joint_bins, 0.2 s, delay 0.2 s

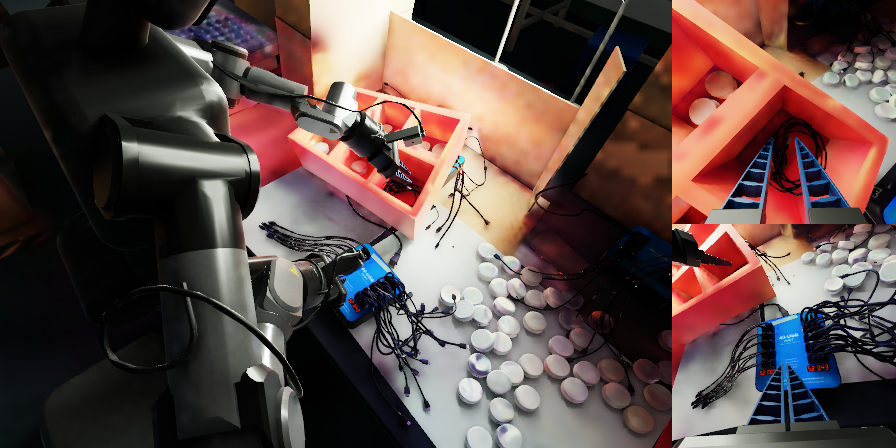R joints 25 -59 43 -135 35 44 6, 221 -210 112, 69 14 -71, -11 -95 -29, 4. L joints -61 16 -58 -59 -141 -35 -111, 544 -80 130, 55 -44 -71, -62 -78 0, 29. Camera -67 -559 890, 38 48 -79, 79 -61 0

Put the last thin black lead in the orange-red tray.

128 128 128 128 128 128 128 12 129 150 135 81 128 100 114 76
